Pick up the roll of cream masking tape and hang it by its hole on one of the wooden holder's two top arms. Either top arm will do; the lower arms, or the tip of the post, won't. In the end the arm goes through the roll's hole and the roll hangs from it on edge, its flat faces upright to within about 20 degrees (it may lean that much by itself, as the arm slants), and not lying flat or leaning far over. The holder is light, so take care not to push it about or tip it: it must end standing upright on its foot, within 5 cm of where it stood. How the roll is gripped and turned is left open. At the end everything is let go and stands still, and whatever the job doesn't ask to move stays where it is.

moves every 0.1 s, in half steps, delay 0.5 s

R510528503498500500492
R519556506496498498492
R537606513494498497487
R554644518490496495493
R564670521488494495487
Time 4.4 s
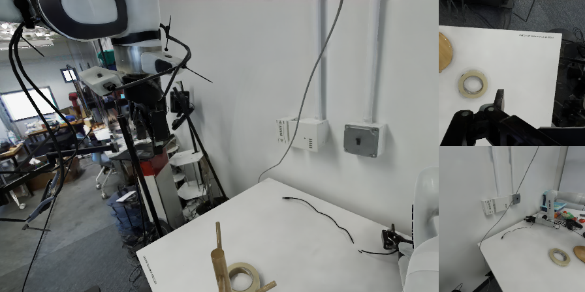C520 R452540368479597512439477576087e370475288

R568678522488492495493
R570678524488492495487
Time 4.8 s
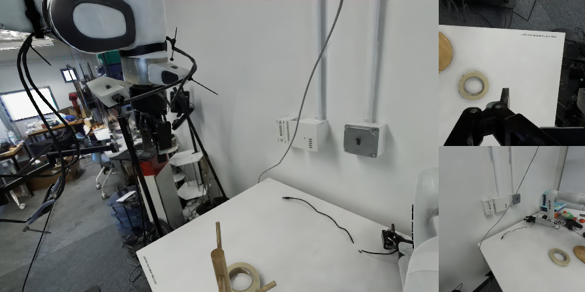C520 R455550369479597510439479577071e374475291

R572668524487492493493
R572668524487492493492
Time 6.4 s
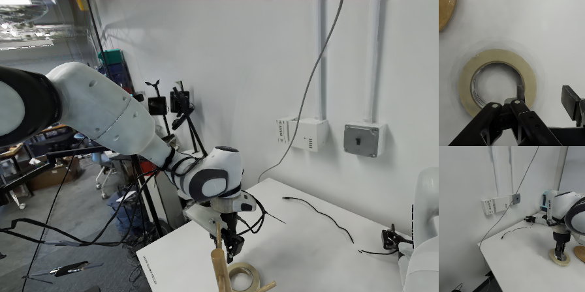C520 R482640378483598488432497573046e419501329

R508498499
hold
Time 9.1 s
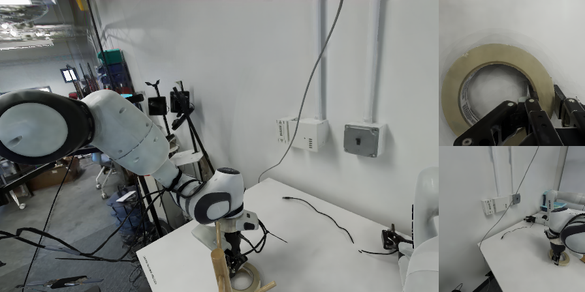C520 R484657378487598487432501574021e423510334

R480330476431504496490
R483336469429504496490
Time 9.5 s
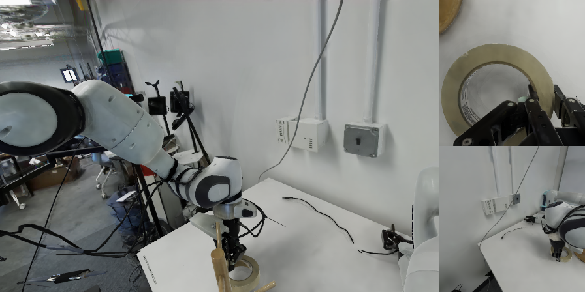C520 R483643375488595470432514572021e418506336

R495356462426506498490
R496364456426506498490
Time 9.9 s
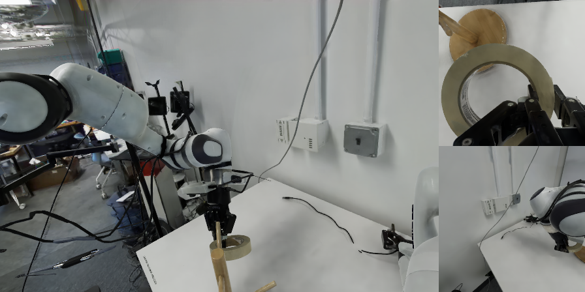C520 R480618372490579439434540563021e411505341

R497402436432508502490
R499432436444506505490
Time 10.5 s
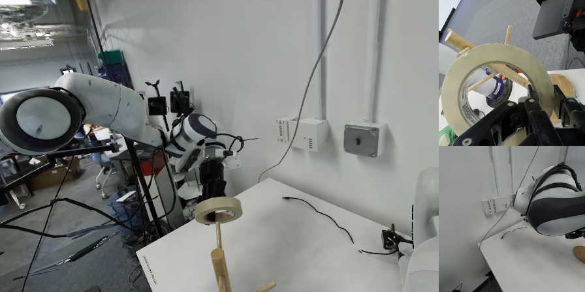C520 R479588360491536407439571534021e409514350

R489482493495502510490
R490482495497502510490
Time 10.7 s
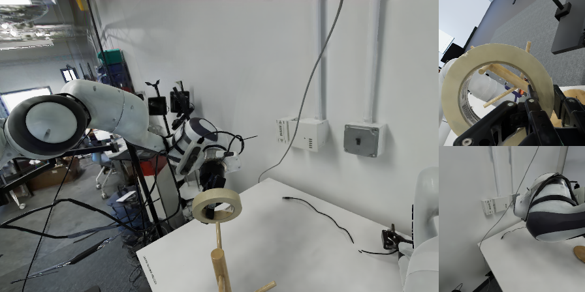C520 R479585356490527404440575528021e409516351

R490484495497504510490
R492486495497504508490
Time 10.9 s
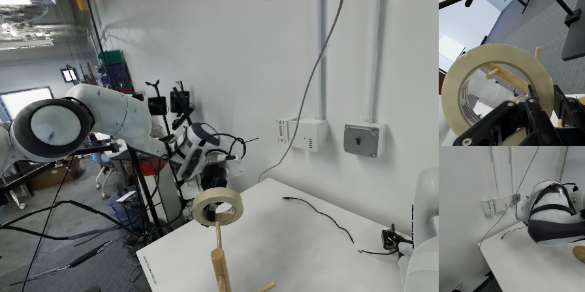C520 R480585353489520403441577523021e410518352

R496490496
R498496498
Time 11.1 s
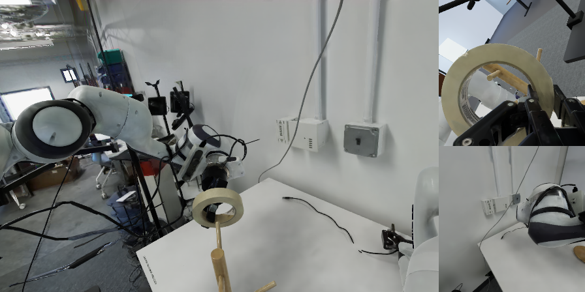C520 R480585353489520403441577522021e410519353

hold
hold
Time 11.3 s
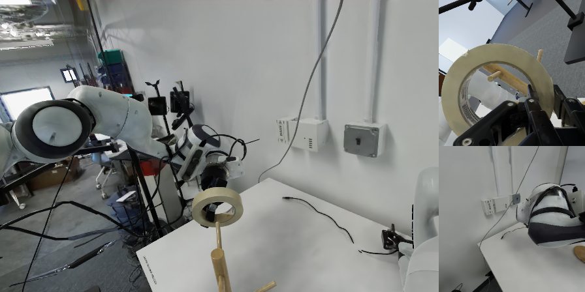C520 R479584353489518402439577521021e410519353

hold
hold
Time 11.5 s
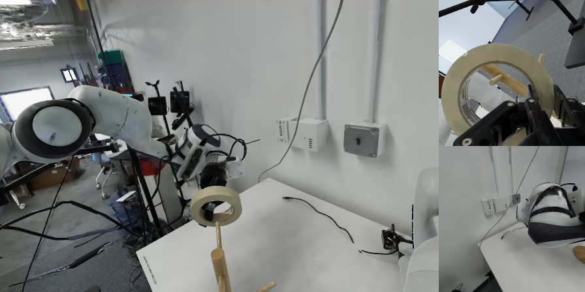C520 R478582352488517402438576521021e410519353

R501508484
R501516466
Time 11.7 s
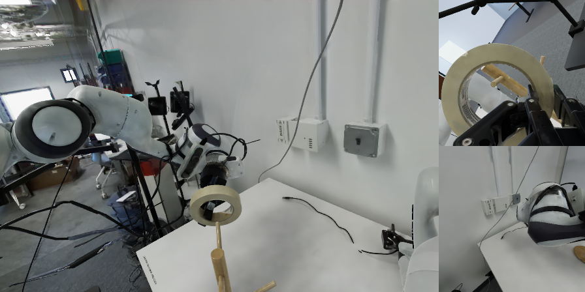C520 R478582352487517402438575521021e410519353

R501526438
R503536415
R502540403
R499538400506496496490
R497536412506496496490
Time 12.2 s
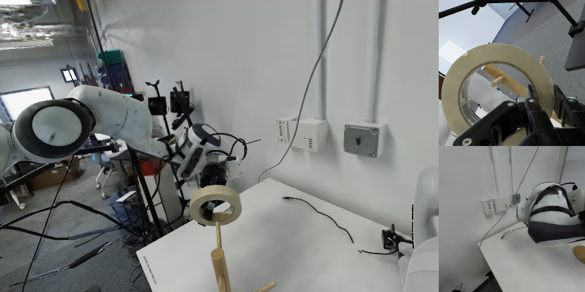C520 R478582352487517402437575521021e410519352

R494534424506496496490
R493534444506496496490
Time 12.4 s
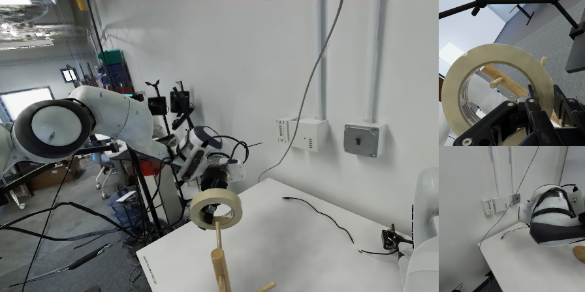C520 R479585347486515402437575521021e411518352

R497536460506494496490
R498530476505494494490
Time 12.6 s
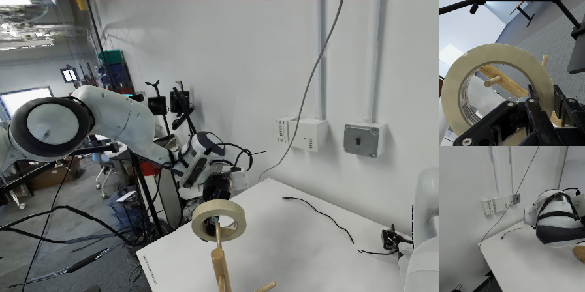C520 R480588341485515402437575521021e411516350

R497524484505496494490
R497516488505496494521
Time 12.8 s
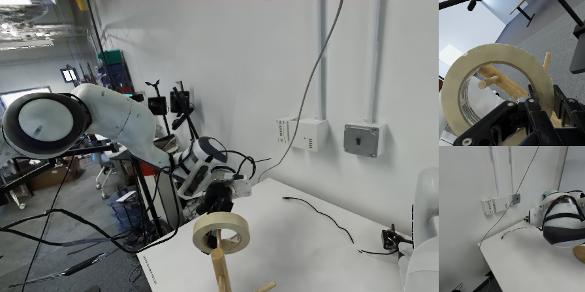C520 R480589337485515402437574521021e412515349

R497512492506496496521
R497512492506496496521
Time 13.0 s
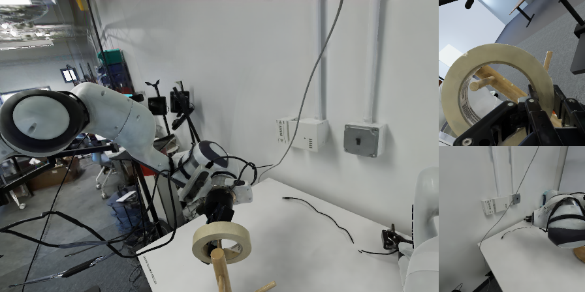C520 R480592332485515402436574521021e412513348

R497512492506496496512
R497512492506496496500
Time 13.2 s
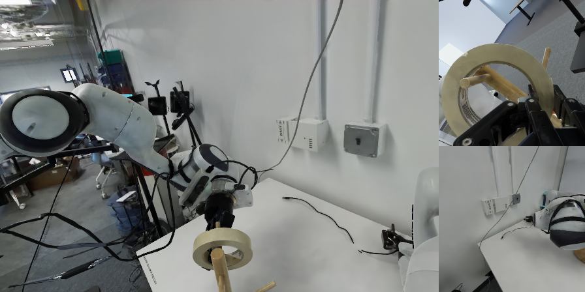C520 R480593332486515402436574521021e412513348

R497512492506496496500
R497504506506498496500
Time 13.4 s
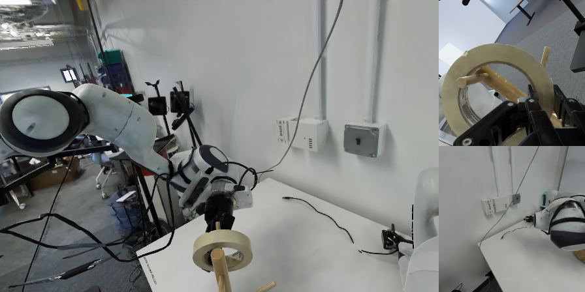C520 R480594331486515402436574521025e412513348

R496494522
R496482550
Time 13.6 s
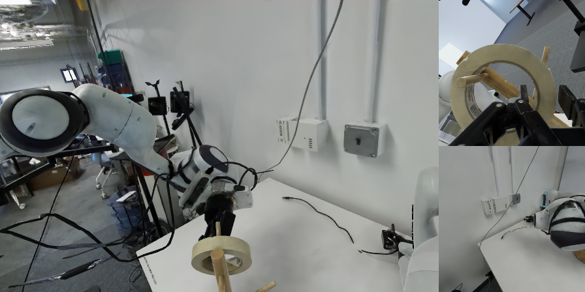C520 R480594331486515402436574521042e412513348

R496476575
R496468591500500500540
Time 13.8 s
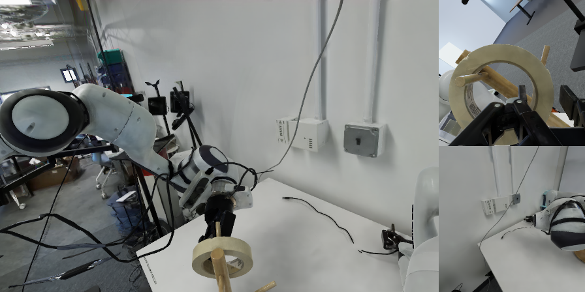C520 R481595331486515402437575521042e412513347

R495466601498502500540
R496476591496504502540
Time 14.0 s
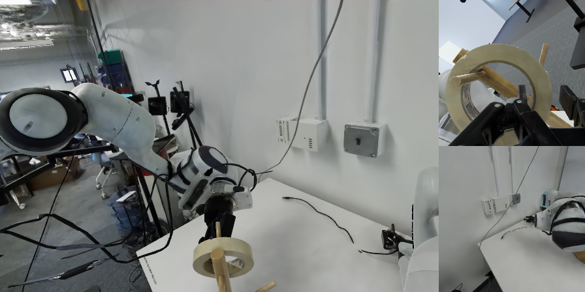C520 R480595331487516402437575521042e412512347

R497486579496506504531
R497500554497506506522
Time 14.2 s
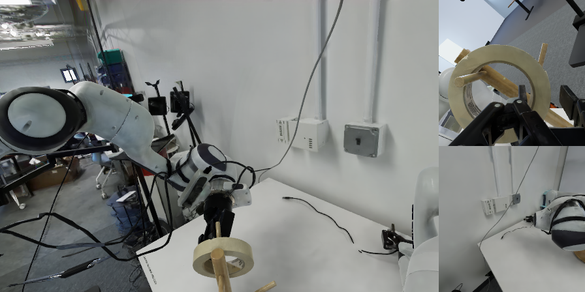C520 R481594333488518402438575522042e411512347

R497510534497508506512
R494512521497508506500
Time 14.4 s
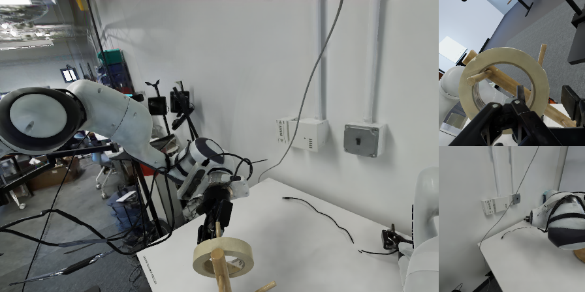C520 R480591339490519402439576522051e410512348

R493512515497508508500
R493510513499508508500
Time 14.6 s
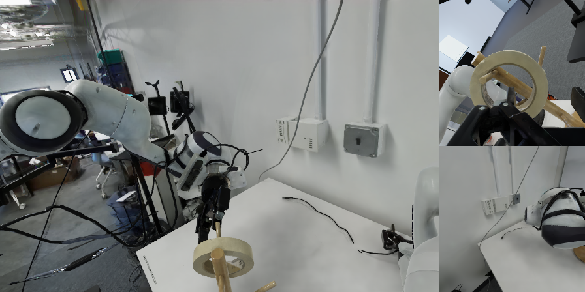C520 R480587346491520402440577521075e410514350

R493508513499508508500
R495508512500506504500
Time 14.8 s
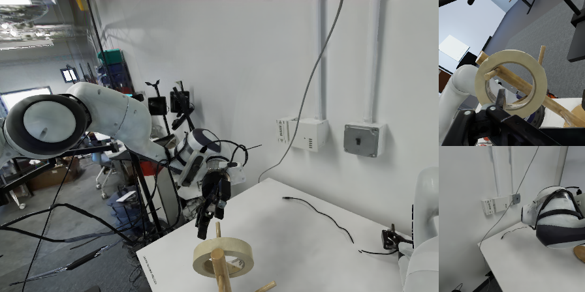C520 R481587349491519402440577521087e410516351

R501506510
R503502508
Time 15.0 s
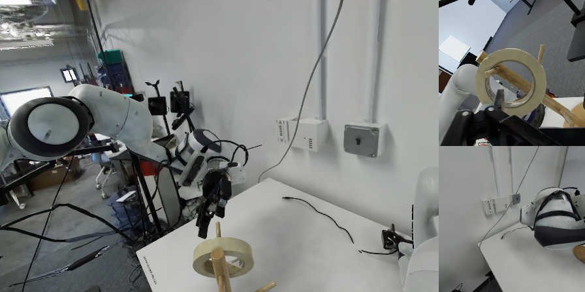C520 R481587349491518402440577520087e410517351

R502498504
R500496502
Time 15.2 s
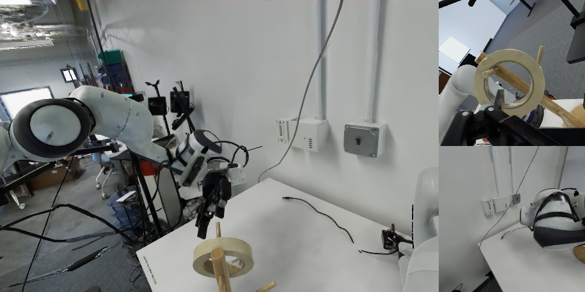C520 R480588349490518402439576520087e411518352

R500496500
hold
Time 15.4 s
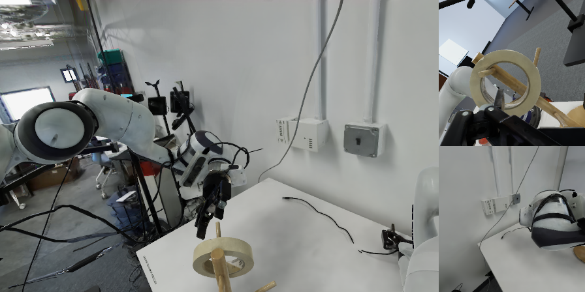C520 R480589350488517402438575521087e411520353

hold
hold
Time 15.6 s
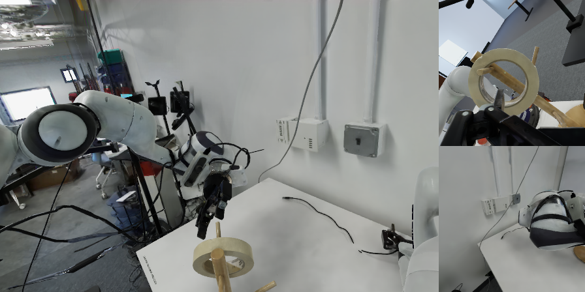C520 R480589351487518402438575522087e412521353

hold
hold
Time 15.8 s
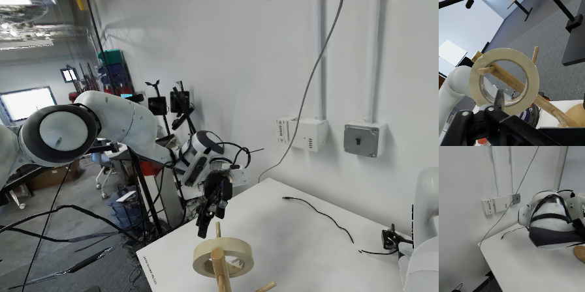C520 R480589351487518402438575522087e412521353

hold
hold
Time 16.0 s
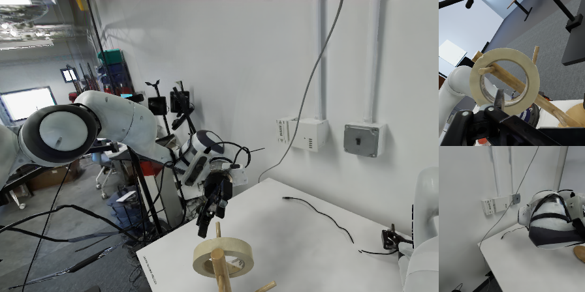C520 R480589351487518402438575522087e412521353

hold
hold
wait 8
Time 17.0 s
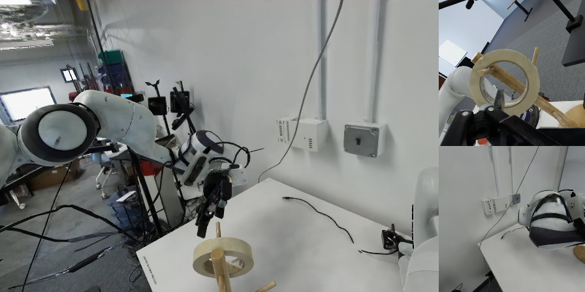C520 R480588351487518402438575522087e411521353

done
